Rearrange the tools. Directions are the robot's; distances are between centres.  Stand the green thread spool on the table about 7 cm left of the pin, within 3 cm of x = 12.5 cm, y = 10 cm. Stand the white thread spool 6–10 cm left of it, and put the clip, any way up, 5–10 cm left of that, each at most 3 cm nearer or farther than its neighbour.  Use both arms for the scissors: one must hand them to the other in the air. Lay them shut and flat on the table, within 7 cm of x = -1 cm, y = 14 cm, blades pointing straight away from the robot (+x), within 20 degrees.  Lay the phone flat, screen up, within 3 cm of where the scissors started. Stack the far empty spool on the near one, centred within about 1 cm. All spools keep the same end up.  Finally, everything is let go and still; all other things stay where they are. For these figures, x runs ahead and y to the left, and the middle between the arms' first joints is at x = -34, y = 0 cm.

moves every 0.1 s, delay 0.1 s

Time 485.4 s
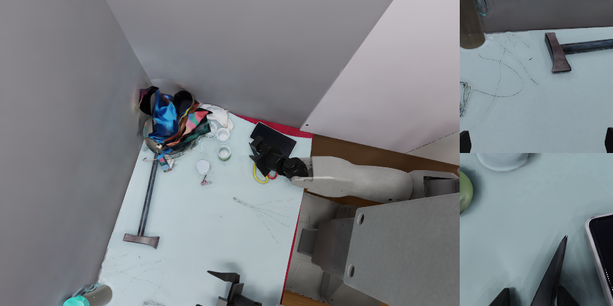C574 R522740318449572547568500574029e656698268 L481706210413538532534498594089e632693163

R502501503501501499495
R502500502501500499492
R501500502501500500495
R501500501500500500480e499500495
R500500500500500500483e499500495
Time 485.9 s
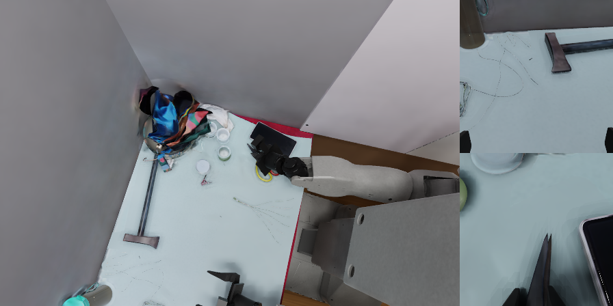C574 R522740319449572548568499573017e656698268 L481706210413538532534498594089e632693163

R499500499500500500484
R498500497499499500485
R499500497499499500485
R500494498
R500486499
R500475499
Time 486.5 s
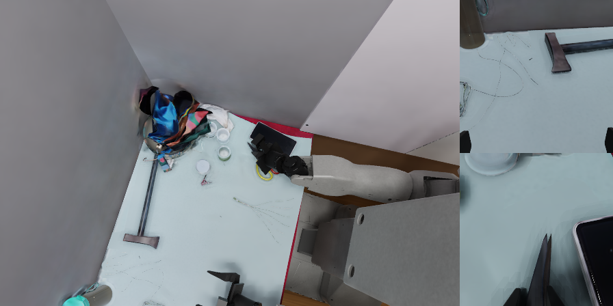C574 R523739319450572548568498573016e656698268 L481706210413538532534498594089e632693163

R499464500
R498468500
R499476501
R499488501
R500496502
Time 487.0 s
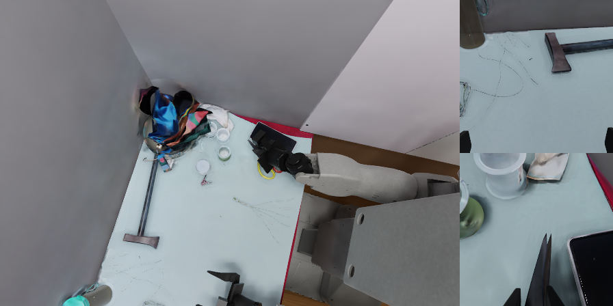C574 R522727318450572547568498574016e655698265 L481706210413538532534498594089e632693163

R500498502
R500498502
R500498502
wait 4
R498495498498499503490
R496491496496498505490
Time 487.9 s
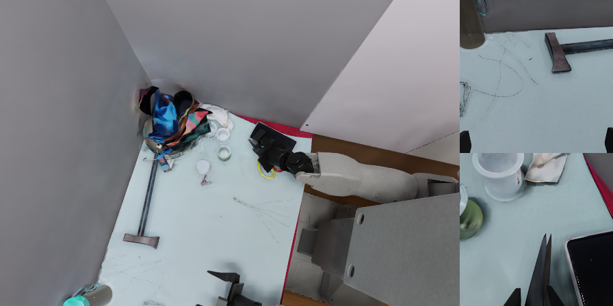C574 R522727319450572547568499574016e655697265 L481706210413538532534498594089e632693163

R493482492493497509490
R491476490491496512490
R490473489489495514490e513498517
R491473489489494515490e514498523
R491472491490494514490
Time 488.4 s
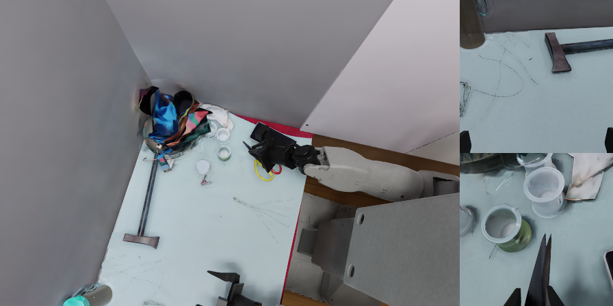C574 R517716313433567531560524576016e657697267 L481706210413538532534498594089e632693163

R492473491490495514490
R489472486488494515490e508498513
R490472487489494514490e508498516
R491473489490494514490
R490472491490495514490
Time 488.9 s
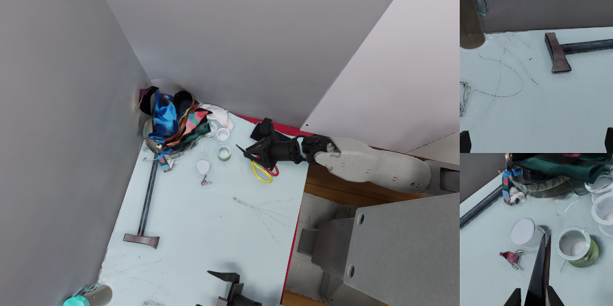C574 R512702308416552512543553574016e661696274 L481706210413538532534498594089e632693163

R490473488488495514490
R490472488488495514490
R490471489489495515490e499501505
R490471488489494515490e497501505
R489471489489494514490
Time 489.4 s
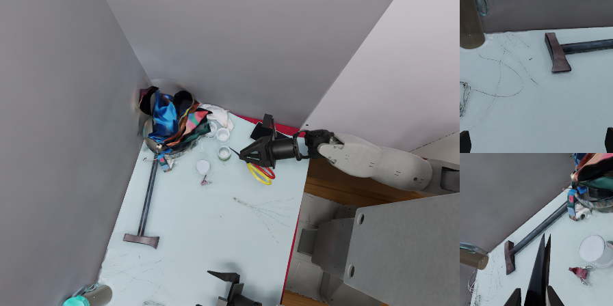C574 R507688301405530494520575563016e660697274 L481706210413538532534498594089e632693163

R488472490489495514490
R488471489488495515490
R489471489488495515490
R489472490488495514490
R488471490488495514490
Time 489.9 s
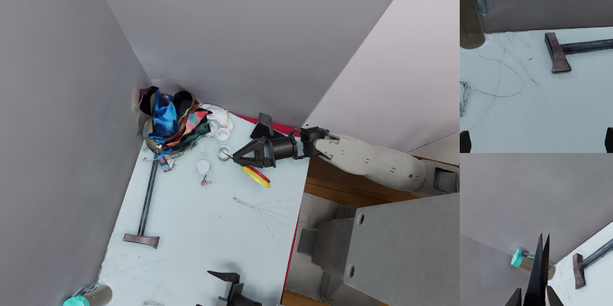C574 R502672295402502480493588547015e656698274 L481706210413538532534498594089e632693163

R488471489488495515490
R488470489488495515490e484505503
R489471488489495514490e484505505
R489472489490495514490
R492478493492496511490
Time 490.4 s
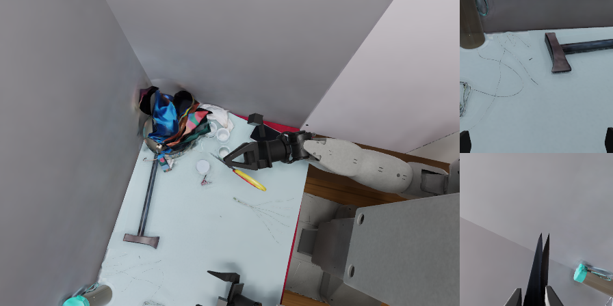C574 R496659290407474474467591527015e648700273 L481706210413538532534498594089e632693163

R493484494493497508490
R496493496496499504490e496501506
R499498498e500501508
hold
hold
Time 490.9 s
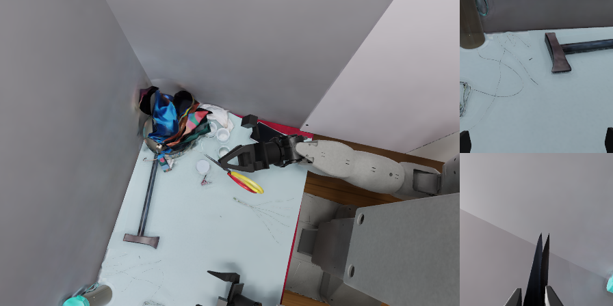C574 R494654288411464473458589518015e644701273 L481706210413538532534498594089e632693163

hold
hold
L503496505504502499500
L507491509507503497500
L510487512510504496494
L511485514511505496494
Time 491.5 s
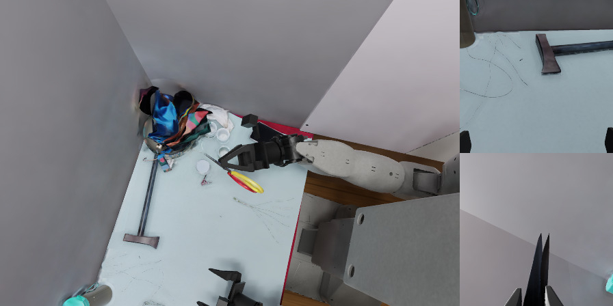C574 R494654288411464473458589519015e644701274 L481705211415538536536493593089e632693163

L514485517514506495490e504498499
L516483519516507493494e504498498
L517481520516508493491
L516480519515507494495
L515481520516507493492
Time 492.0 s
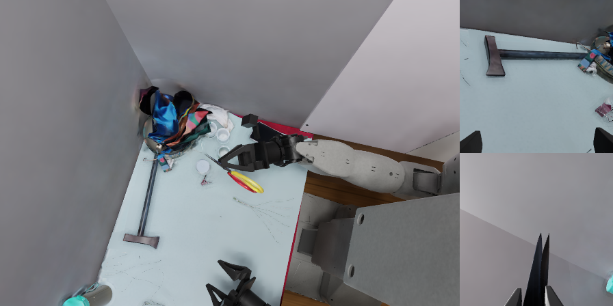C574 R494653288411463474458589519015e644701274 L489695222425534557545463582073e633693164

L516481521516508493495e500500497
L515480519516508493492e497500491
L515480518515509494495
L515481520514509493492
L515481521515508493495e495501494
